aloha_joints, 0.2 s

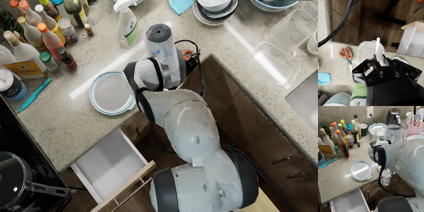R joints -35 25 8 -107 -5 129 -35, 548 -298 112, -6 -1 -100, -20 98 0, 28. Camera 221 -22 1258, 22 -17 -96, -62 -78 0
[-0.611, 0.431, 0.134, -1.866, -0.092, 2.257, -0.606, 0.32]

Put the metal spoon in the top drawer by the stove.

[-0.608, 0.483, 0.128, -1.880, -0.101, 2.329, -0.598, 0.31]
